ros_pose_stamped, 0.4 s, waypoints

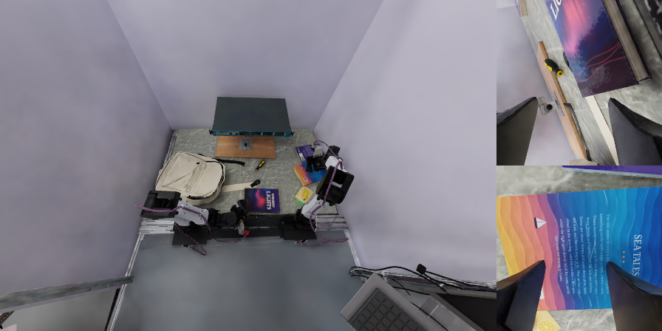R 336 -442 72, 51 16 -85, 26 -96 -2, 61. L 94 7 75, 46 -76 -47, -27 38 -88, 70. Camera -180 12 975, 51 -3 -86, -2 -100 3
right_pose: {position: {x: 0.3360, y: -0.4418, z: 0.0719}, orientation: {x: -0.953, y: -0.124, z: -0.273, w: 0.048}}
right_gripper: {position: 0.0609}
left_pose: {position: {x: 0.0944, y: 0.0068, z: 0.0747}, orientation: {x: -0.245, y: 0.821, z: -0.499, w: 0.128}}
left_gripper: {position: 0.0701}

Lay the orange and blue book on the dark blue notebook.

right_pose: {position: {x: 0.3316, y: -0.4401, z: 0.0778}, orientation: {x: -0.951, y: -0.133, z: -0.274, w: 0.050}}
right_gripper: {position: 0.0600}
left_pose: {position: {x: 0.0993, y: 0.0449, z: 0.1040}, orientation: {x: -0.307, y: 0.817, z: -0.476, w: 0.106}}
left_gripper: {position: 0.0844}
